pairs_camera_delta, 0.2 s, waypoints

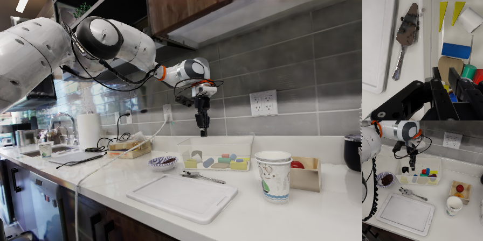R 101 60 804, 2 99 -14, 44 12 89, 17. Camera 268, -11 -99 -5

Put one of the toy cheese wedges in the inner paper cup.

position x=-18 y=+30 z=+24 rotation rx=-1.0 ry=+7.9 rz=+2.9 grip=+1
